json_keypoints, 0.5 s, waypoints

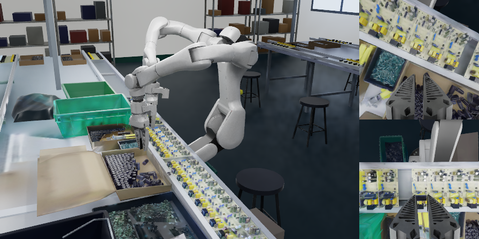R 400 -123 90, 4 2 -100, -1 100 2, 34. L 513 126 74, -5 4 -100, -42 91 6, 26. Camera 906 1753 826, -32 -88 -34, -94 34 0
{"right": {"points": [395.0, -125.5, 210.3, 400.1, -150.0, 89.9, 399.4, -95.8, 91.0]}, "left": {"points": [519.4, 121.0, 193.4, 503.8, 147.2, 75.1, 523.0, 105.5, 72.3]}}

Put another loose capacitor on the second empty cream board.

{"right": {"points": [395.3, -126.1, 210.3, 400.0, -148.3, 89.9, 399.3, -98.3, 91.0]}, "left": {"points": [545.6, 150.0, 186.4, 508.4, 179.6, 73.8, 544.3, 151.1, 64.2]}}
